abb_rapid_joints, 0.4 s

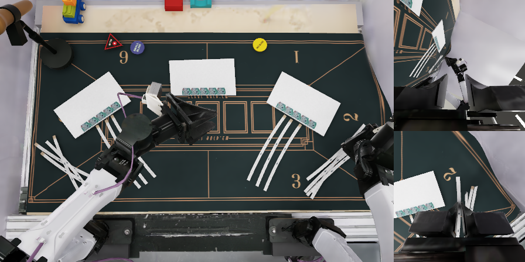R joints -25 75 36 -12 13 18, 267 -459 70, 46 -48 -75, -73 -68 -1, 8. L joints -33 87 44 27 23 -100, 315 -18 220, 51 -81 -28, 40 -6 91, 45. Camera 209 17 813, 12 -1 -99, -1 -100 1
T_ROB_R: MoveAbsJ [-25.0,74.8,35.5,-11.7,13.3,18.1], vmax, fine, tool0;
T_ROB_R: g_MoveTo 8.4;
T_ROB_L: MoveAbsJ [-33.2,87.3,44.2,27.0,22.5,-100.5], vmax, fine, tool0;
T_ROB_L: g_MoveTo 45.0;

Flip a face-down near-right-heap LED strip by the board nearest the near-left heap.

T_ROB_R: MoveAbsJ [-25.0,74.8,35.5,-11.7,13.2,18.1], vmax, fine, tool0;
T_ROB_R: g_MoveTo 1.0;
T_ROB_L: MoveAbsJ [-34.1,88.5,46.1,29.2,24.9,-102.2], vmax, fine, tool0;
